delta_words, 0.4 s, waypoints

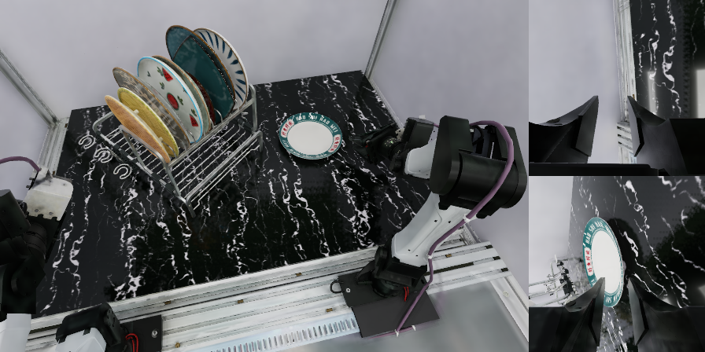R 274 650 572, -27 47 84, 44 84 -32, 26. L -463 516 216, -57 54 62, 73 67 8, 36. Camera 716, 0 82 57, 100 0 0

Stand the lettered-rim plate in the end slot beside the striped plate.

R left 47 down 40 away 26 tipaway 4 ccw 3 close 1 L right 0 close 1
